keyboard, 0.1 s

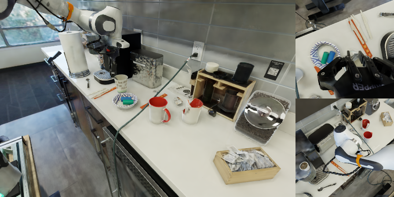R -210 367 834, -13 99 -7, -35 2 94, 30. Camera 515, 1 54 84, 100 -1 0

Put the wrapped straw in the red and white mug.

> x1
